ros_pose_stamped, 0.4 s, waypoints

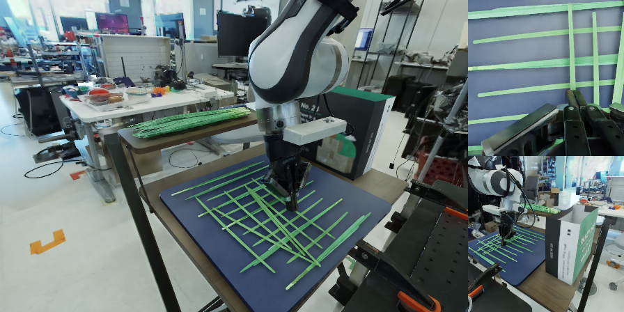R 518 76 36, -38 1 -93, 4 100 -1, 5. Camera 290 437 361, 68 -57 -46, -62 -78 4
pose: {position: {x: 0.5183, y: 0.0756, z: 0.0364}, orientation: {x: -0.019, y: -0.981, z: -0.001, w: 0.192}}
gripper: {position: 0.0049}

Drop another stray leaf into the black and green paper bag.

pose: {position: {x: 0.5377, y: -0.0071, z: 0.1869}, orientation: {x: -0.025, y: -0.996, z: 0.019, w: 0.082}}
gripper: {position: 0.0000}
